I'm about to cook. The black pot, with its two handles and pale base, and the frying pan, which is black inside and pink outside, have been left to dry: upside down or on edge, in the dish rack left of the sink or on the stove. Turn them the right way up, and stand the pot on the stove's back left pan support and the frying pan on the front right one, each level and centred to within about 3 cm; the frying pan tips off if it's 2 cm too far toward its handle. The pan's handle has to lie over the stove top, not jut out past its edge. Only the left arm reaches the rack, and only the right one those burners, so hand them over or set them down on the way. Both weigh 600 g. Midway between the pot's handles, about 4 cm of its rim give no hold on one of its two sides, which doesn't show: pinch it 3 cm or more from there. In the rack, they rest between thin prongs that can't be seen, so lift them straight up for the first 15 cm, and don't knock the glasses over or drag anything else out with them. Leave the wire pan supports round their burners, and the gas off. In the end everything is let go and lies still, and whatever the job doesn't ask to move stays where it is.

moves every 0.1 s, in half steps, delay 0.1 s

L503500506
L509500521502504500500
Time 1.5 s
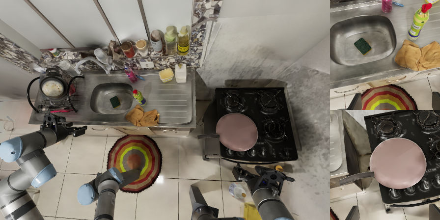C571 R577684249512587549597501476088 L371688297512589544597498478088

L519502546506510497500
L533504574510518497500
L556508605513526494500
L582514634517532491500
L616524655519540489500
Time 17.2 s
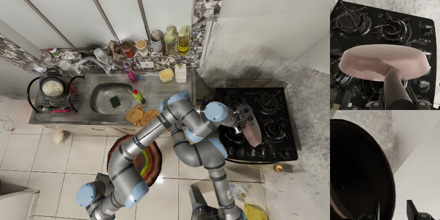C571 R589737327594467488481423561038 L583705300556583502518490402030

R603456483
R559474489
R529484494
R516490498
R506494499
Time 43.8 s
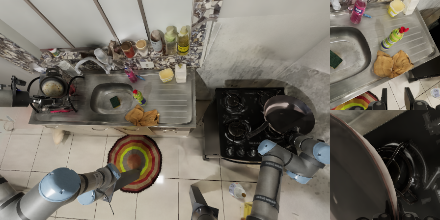C571 R659747289515591540463542417010 L346673327554581522581457459025

R498610432520500499490
R495590436518498499490
R492570447514498498490
R492550461510498499490
R494532475506500499490
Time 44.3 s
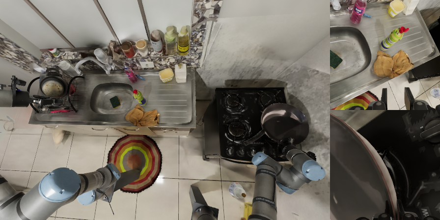C571 R659761279516586548463550422010 L346673327554581522581457459025

R496520486
R499512492
R499508496
R500506498
hold
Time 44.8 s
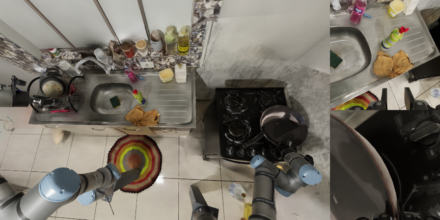C571 R659763277516586549463552422010 L346673327554581522581457459025

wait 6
R500502500
R500504500
R500506500
R500508500
R500508500
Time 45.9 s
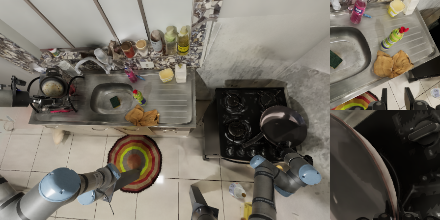C571 R659764277516586549463551422010 L346673327554581522581457459025

R500508500
R500508500
R500508500
R500510500
R498510500
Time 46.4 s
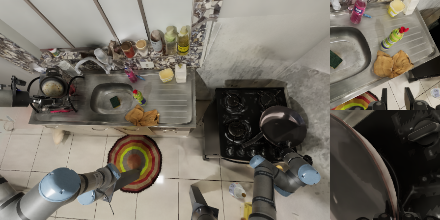C571 R659765277516586549463551422010 L346673327554581522581457459025

R498510500
R498512498
R498512498
R500500500
hold
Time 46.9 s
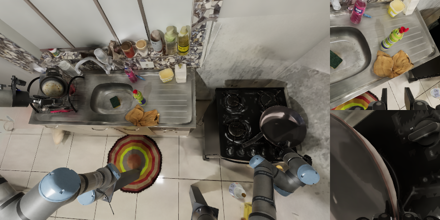C571 R659766278516585550463552423010 L346673327554581522581457459025

hold
R500496498
R500494498
R500494498
R500494500502500500522
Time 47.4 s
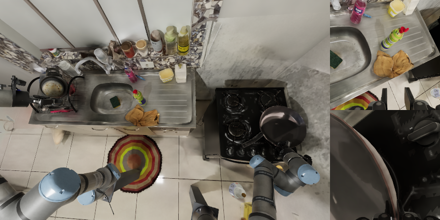C571 R659766277516586549463551422010 L346673327554581522581457459025

R502494500502500500522
R502492498502500500522
R502492498502500498522
R496480488500500498518
R493468481
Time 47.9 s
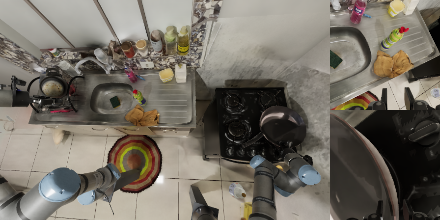C571 R659764278516585550463552423032 L346673327554581522581457459025

R489444463498500500508
R484420448498500500508
R481406440498500500508
R478398434500500500508
R479410442
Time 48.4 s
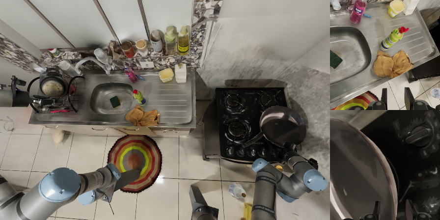C571 R657753271517585550464552423040 L346673327554581522581457459025

R483424450
R487450464
R491470477
R494486487
R497496492
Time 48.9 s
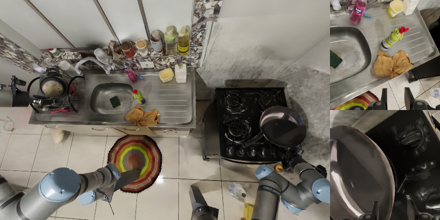C571 R655744266517585550464553423040 L346673327554581522581457459025

R497500494
R499504496
R500504498
R500504498
hold
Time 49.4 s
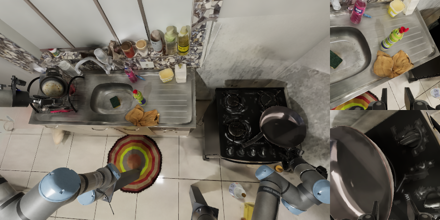C571 R655744265516585550464552423040 L346673327554581522581457459025

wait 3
L493502505
L475508520501500494500
L446518542502500488500
L407534568503500477500
L366554594506498469500
L324578612508496460500
L286606626511492454500
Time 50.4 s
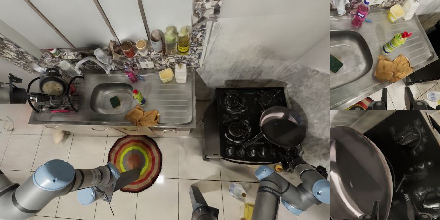C571 R655744265516585550464552423040 L334677336562575524576450459025

L324590598511492464500
L298614598514490460500
L273640594516484457500
L315618573513488466500
L284650570519482461500
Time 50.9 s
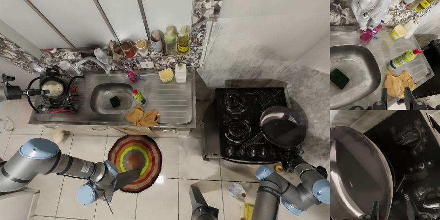C571 R655744265516585550464552423040 L303694352575558532566437459025

L339616548514486472500
L306650544517480467500
L281686536521474465500
L318656527518478471500
L300686517520472471500
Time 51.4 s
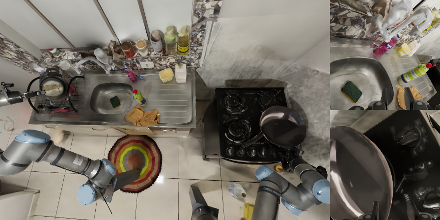C571 R655744265516585550464552423040 L274716359580541544559430459025

L354640507515480478500
L338668499517474477500
L333688488519470475500
L365656487513476480500
L364668479516474482500
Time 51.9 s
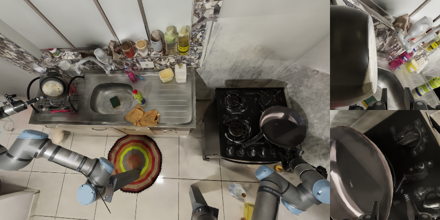C571 R655744265516585550464552423040 L250740360577527557555427460025

L377662475514474482500
L391652473512476484500
L414624476510480488500
L443586482507486491500
L466552489503492495500
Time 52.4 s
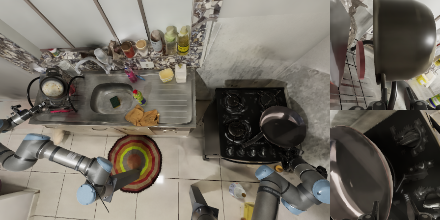C571 R655744265516585550464552423040 L234761357572517568554425462025

L483528492
L491514495
L496508499
L498504498
hold
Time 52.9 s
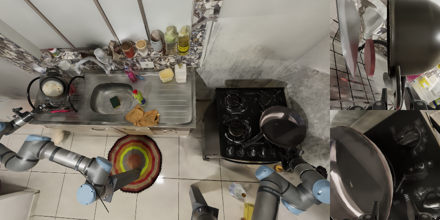C571 R655744265516585550464552423040 L231765356571516569554425462025

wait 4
L511500506498504502500
L522498511495508505500
L533498515493514505500
L541496518489516508500
L543494520489518508500
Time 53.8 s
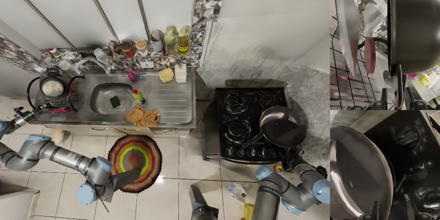C571 R655744265516585550464552423040 L234765357573518566554425462025

L539494517491516507500
L535496519491512507500
L533498519493510505500
L529500520495508505500
L529502520495508505500
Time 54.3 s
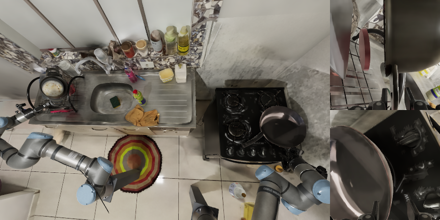C571 R655744265516585550464552423040 L239766360576524560553425462025

L525502519497506505500
L523502517496506503500
L520502515496506503500
L520500513496504503500
L518500514
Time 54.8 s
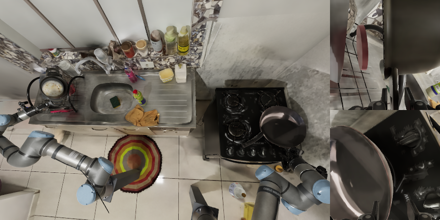C571 R655744265516585550464552423040 L243766362578526557553425462025

L516502512498504502500
L516500510
L514500510
L511500508498504502500
L511500508
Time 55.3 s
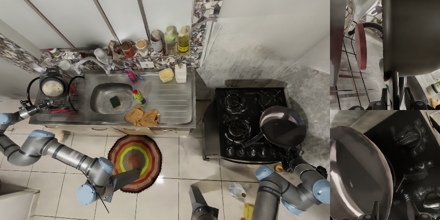C571 R655744265516585550464552423040 L245767364578527556553425461025

L509500507
L509498507
L507500507
L507500507498502502500
L509498507
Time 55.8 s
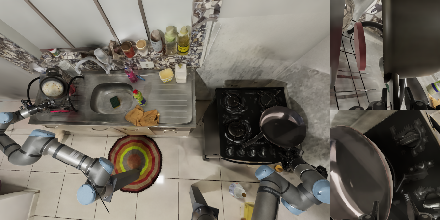C571 R655744265516585550464552423040 L246768365579528555553425461025

L509498507
L509496505
L507496505
L507498505498502502500
L507498505
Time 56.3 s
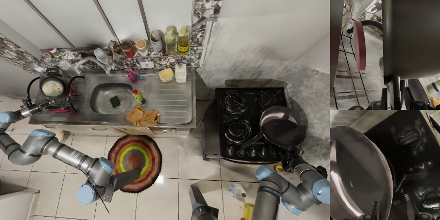C571 R655744265516585550464552423040 L247768365579528554553425462025

L507498505
L507496505
L505496503
L504496501
L502496502
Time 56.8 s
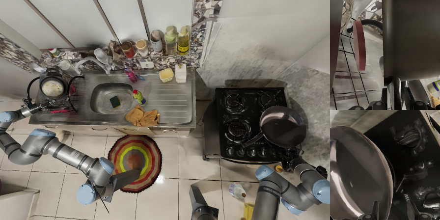C571 R655744265516585550464552423040 L248768366579529554554425462025

L502496502
L502496502
L500496500
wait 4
L500502500
L498504500
L498506500
L498506500
L498506500
L500508500
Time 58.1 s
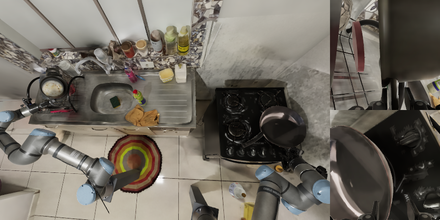C571 R655744265516585550464552423040 L248767366579530553554425461025

L500506500500500498475
L500506500500500498475
L500504500500500500475
hold
L500500498500500500486
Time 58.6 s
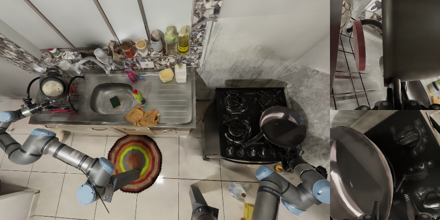C571 R655744265516585550464552423040 L248768366579529554554425462009

L500498498500500500491
L500498498500502500491
L502498498500502500491
hold
hold
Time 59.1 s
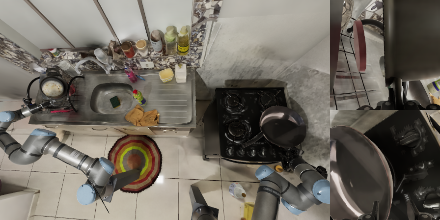C571 R655744265516585550464552423040 L248768366579529553553425461009

hold
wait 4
L500494500498498498491
L500490500497498496491
L502484500497498490491
L502476500494498489491
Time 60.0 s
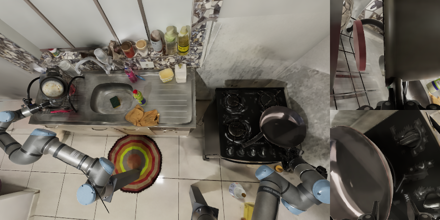C571 R655744265516585550464552423040 L248768366580529553553424462009

L502466500493496483491
L504462499493496481491
L508452499493494479491
L510446497493494479491
L512436496493494479491
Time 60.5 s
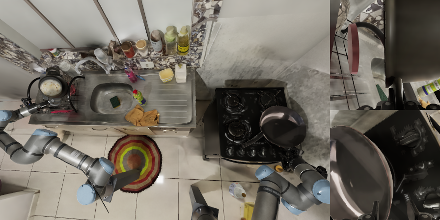C571 R655744265516585550464552423040 L249762365582523553546418465009

L514428496493492479491
L514414496493492481491
L512404496493492483491
L512386498496490486491
L510376499496490488491
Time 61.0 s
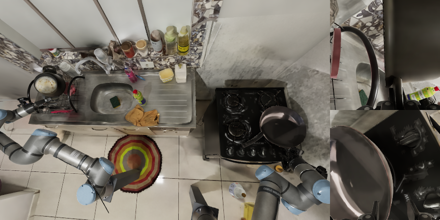C571 R655744265516585550464552423040 L251751365582517555538413470009

L512366498496488486491
L514360498496488486491
L520356497495484479491
L526354496494482473491
L530364482482482474491
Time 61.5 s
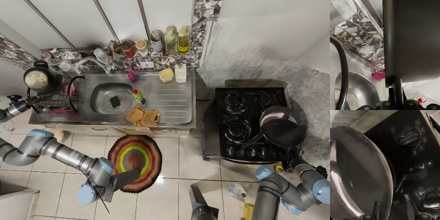C571 R655744265516585550464552423040 L254731364580511560532409474009

L530376467471482478491
L533392449459482484491
L537408432452484487491
L541416419448484487491
L544422411446484488491
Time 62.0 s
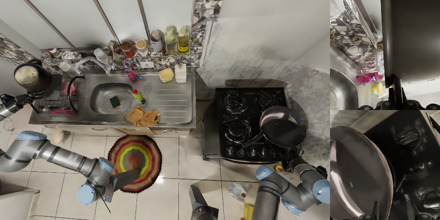C571 R655744265516585550464552423040 L259715358576515564524403494009

L545426407446484490491
L545428407446484490491
L541432409446484490491
L540434413446484490491
L537438420446484490491
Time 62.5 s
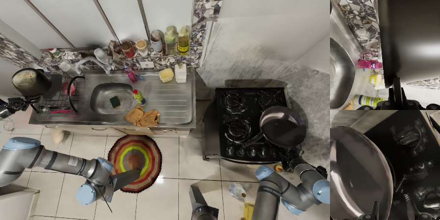C571 R655744265516585550464552423040 L266704344572528563517404523009

L535442424446484490491
L532446431446484490491
L529452437444484490491
L522460446444484490491
L518466455444484490491
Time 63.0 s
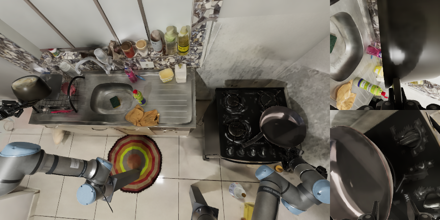C571 R655744265516585550464552423040 L271696334570542558509414551009

L512476470442476478491
L505482481439468468491
L503488492428454452491
L501492496419442441491
L500494498404430427491
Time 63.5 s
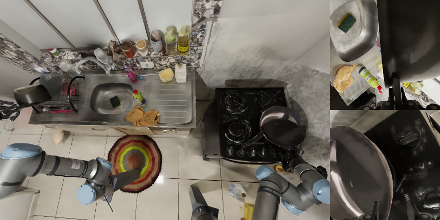C571 R655744265516585550464552423040 L272694330569549553486436576009

L500496500393420419491
L500496500386414410491
L500498500379410406491
L500496502377408403491
L498496502374406401491
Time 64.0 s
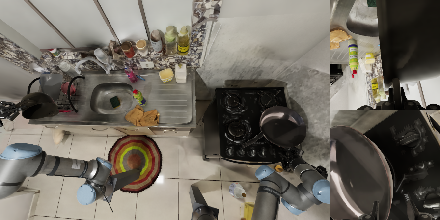C571 R655744265516585550464552423040 L272694330568550554438500579009

L498496502379410404491
L498496502383412408491
L498496502397424420491
L498496502413434432491
L498498502440454452491
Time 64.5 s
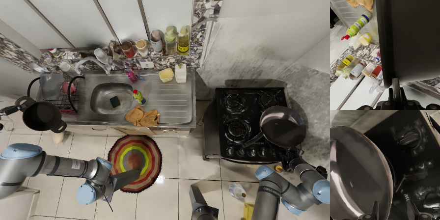C571 R655744265516585550464552423040 L272694330568550553429564529009

L498498502463472471491
L498498502480484485491
L498498502491492491491
L498498502495496497491
hold
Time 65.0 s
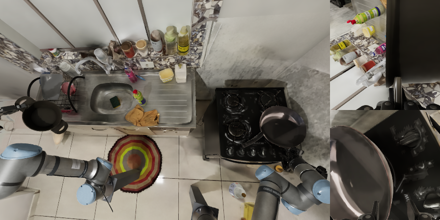C571 R655744265516585550464552423040 L272694330568550553436576510009

L511500508500500498491
L543502532499508496491
L596506565499516492491
L662512600498528484491
L735518629495540479491
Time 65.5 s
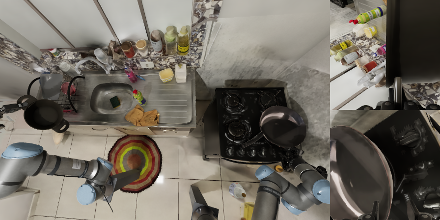C571 R655744265516585550464552423040 L279694334571549551438578511009

L703516606495534482491
L759518614493542479491
L698514580496532484491
L763516587491542479491
L707512563494532485491
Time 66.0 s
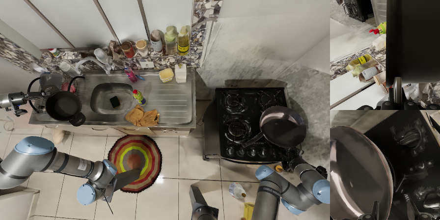C571 R655744265516585550464552423040 L312696351584543534449584520009

L784516566489544479491
L723514546491534483491
L803518539485546480491
L736514524490536485491
L813518509483546482491
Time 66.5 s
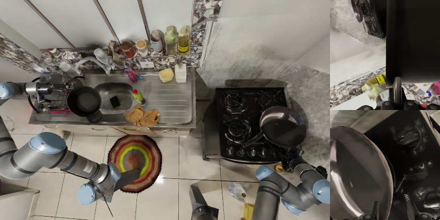C571 R655744265516585550464552423040 L351698360593535513462590524009

L742514499488536486491
L814518476481546483491
L743514475484536488491
L805518445480546487491
L733514452484536490491
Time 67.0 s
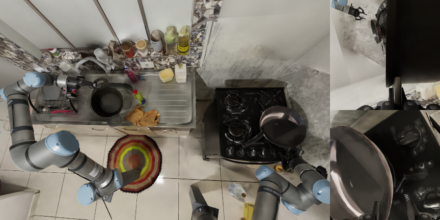C571 R655744265516585550464552423040 L392700358595528491474594523009

L785516418478544489491
L716514432485534492491
L758516400478540491491
L694512419485530494491
L727514390481536493491
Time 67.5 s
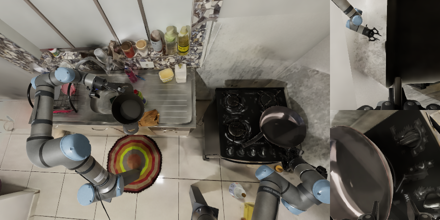C571 R655744265516585550464552423040 L430702347593522469483597517009

L736516369479540495491
L688514390483532496491
L685514380483532496491
L656512388486528498491
L626510405488524498491
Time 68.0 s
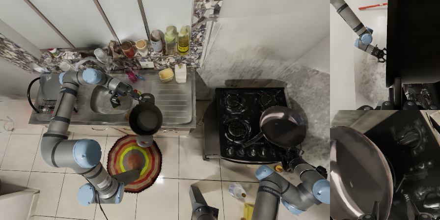C571 R655744265516585550464552423040 L460704331586516452487599511009

L587508431492516499491
L552504458494510499491
L527504478
L512502488
L505502495
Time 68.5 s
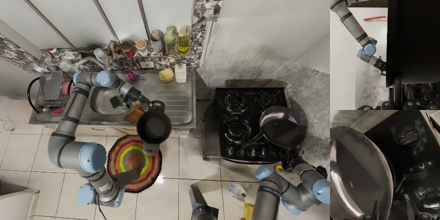C571 R655744265516585550464552423040 L470705323583514445488599507009

hold
hold
hold
hold
hold
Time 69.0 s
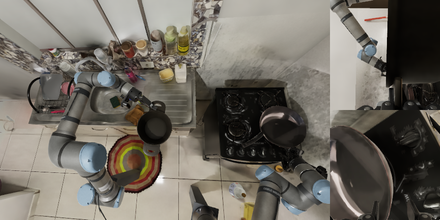C571 R655744265516585550464552423040 L471705322583514445489599508009

R493498507498498500500
R472492526498494502500
R440482557496486503500
R396468592494478503500
R348454625492470503500
